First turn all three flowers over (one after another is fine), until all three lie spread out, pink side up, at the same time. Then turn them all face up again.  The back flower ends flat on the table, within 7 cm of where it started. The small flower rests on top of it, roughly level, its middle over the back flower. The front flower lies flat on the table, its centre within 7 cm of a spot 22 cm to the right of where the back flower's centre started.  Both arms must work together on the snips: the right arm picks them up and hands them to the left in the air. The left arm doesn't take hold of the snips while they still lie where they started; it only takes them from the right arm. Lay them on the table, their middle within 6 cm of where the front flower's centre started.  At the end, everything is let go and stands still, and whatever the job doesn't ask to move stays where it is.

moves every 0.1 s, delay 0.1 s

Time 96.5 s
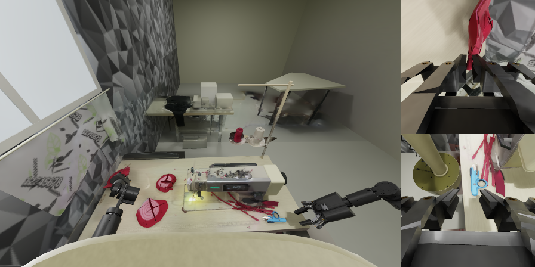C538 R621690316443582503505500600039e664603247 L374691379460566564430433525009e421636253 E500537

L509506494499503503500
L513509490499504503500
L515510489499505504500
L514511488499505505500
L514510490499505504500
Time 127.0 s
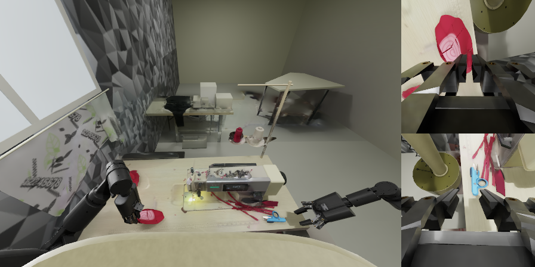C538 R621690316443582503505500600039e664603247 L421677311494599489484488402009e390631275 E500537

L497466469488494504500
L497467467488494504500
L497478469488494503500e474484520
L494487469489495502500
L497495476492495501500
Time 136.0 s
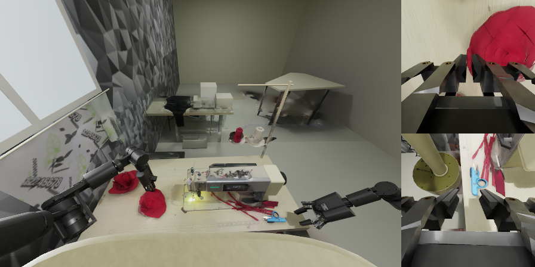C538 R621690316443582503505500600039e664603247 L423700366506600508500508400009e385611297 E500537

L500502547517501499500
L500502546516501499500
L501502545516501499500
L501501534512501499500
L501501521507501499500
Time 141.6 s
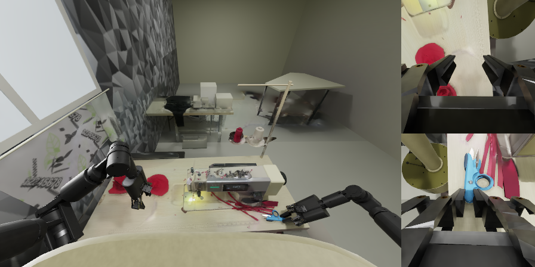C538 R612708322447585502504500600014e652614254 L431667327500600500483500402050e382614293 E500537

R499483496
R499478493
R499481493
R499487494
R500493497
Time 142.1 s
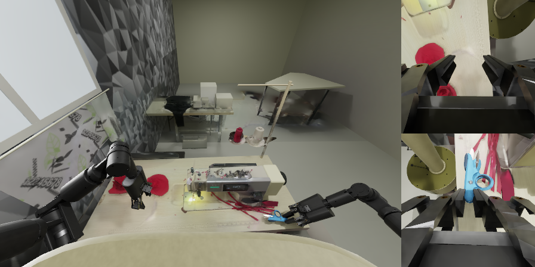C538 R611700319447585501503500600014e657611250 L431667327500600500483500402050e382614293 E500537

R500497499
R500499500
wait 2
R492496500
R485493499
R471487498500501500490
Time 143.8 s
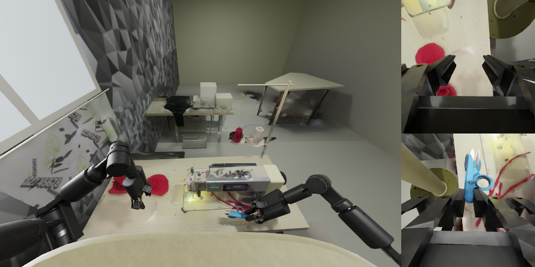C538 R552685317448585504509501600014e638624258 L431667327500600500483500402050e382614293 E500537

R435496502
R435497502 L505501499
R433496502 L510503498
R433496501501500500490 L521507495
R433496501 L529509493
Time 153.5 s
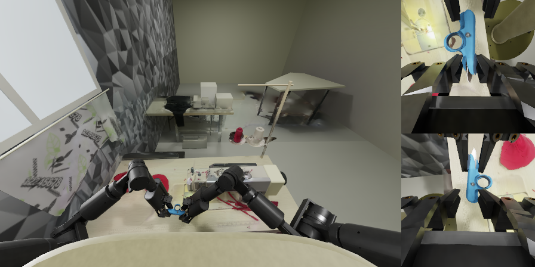C538 R475681319448585505510500599038e579625277 L458685323521598496483500402024e393627281 E500537

R532494495 L486499502
R542494494500503501500 L471501504
R546493493500505501500 L459503505
R550494493500509501500 L452507505
R553493493501513502500 L448511505
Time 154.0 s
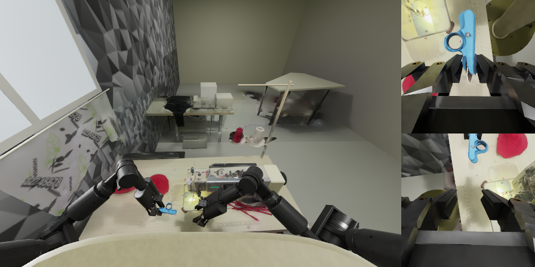C538 R494677316447584508515500599045e595629273 L444686325521598496483500402024e383626279 E500537

R550495493501512502500 L447512505
R549494494501511502500 L446512505
R535496496500508501500 L446512505
R521498497500505501500e526495494 L446512505
R510500499e518494501 L447511505
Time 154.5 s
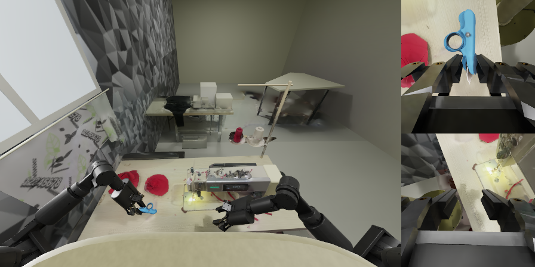C538 R517674313447582519534500594045e616632262 L416692328521598496482500402024e365623272 E500537

R504500500 L446512505
L449512505
L449512504
L462515503
Re507493508 L475518503
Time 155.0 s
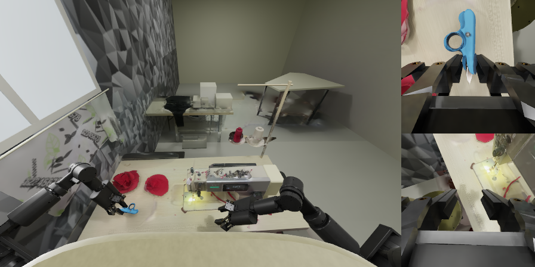C538 R519674313447582520536500593045e620631262 L389699331521598496483500402024e353618267 E500537

Re509492510 L488519501
L497517500
L500515500
L500513500
L500507500
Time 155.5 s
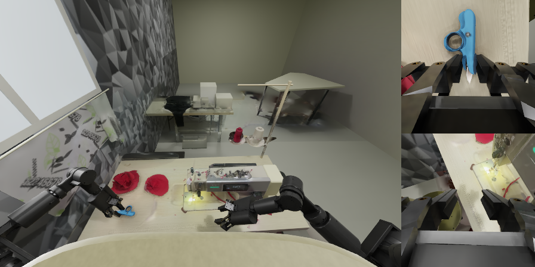C538 R518673314446582521536500593045e622629264 L383708331521598496483500401024e353618266 E500537

Re505494507
Re505495506
hold
hold
hold
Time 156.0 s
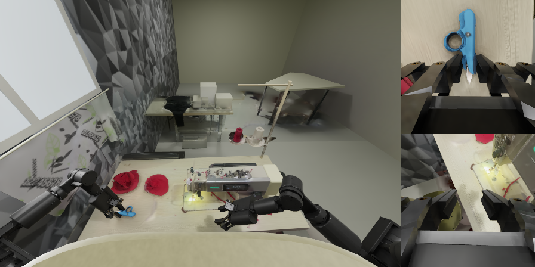C538 R518674313446582521536500593045e623628265 L383709331521598496483499401024e353619266 E500537

L500500500500500500520
L500500500500500500520
L500499500500500500516
hold
hold
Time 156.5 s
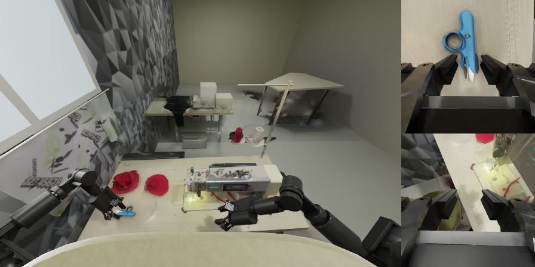C538 R518674313446582520536500593045e623628265 L383709331521598496483499401043e353619266 E500537

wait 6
L500494500
L500489500
L500477499
L500467498
L499460494
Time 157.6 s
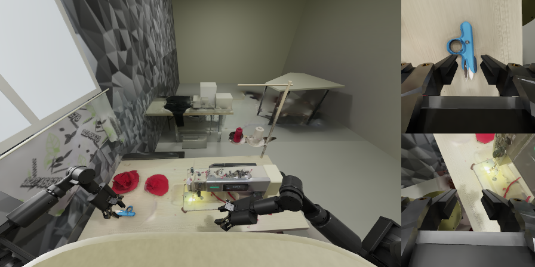C538 R518674313446582520536500593045e623628265 L385702331521598496483500401043e352618266 E500537

L500457488
L499461486
L499464485
L499476489
L499485493
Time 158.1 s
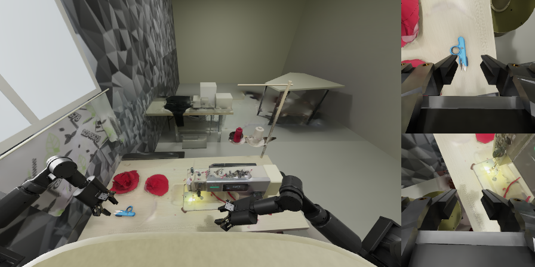C538 R518674313446582520536500593045e623628265 L384682325521598496483500401043e346613264 E500537

L500493496
L500498499
hold
hold
hold
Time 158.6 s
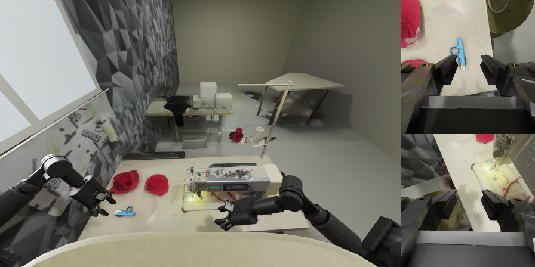C538 R518674313446582520536500593045e623628265 L384679324521598496483500401043e345613263 E500537

hold
hold
hold
hold
hold
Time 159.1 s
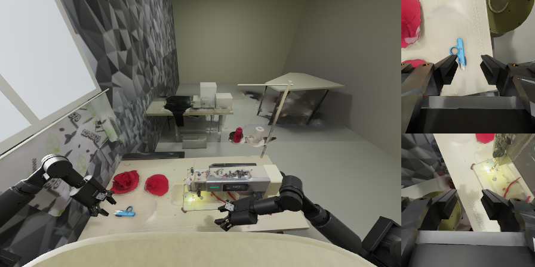C538 R518674313446582520536500593045e623628265 L384679324521598496483500401043e345613263 E500537

hold
hold
hold
hold
hold
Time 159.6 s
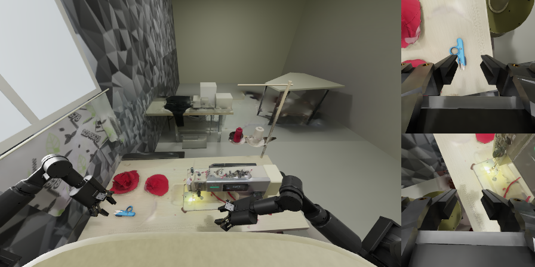C538 R518674313446582520536500593045e623628265 L384679324521598496483500401043e345613263 E500537

done
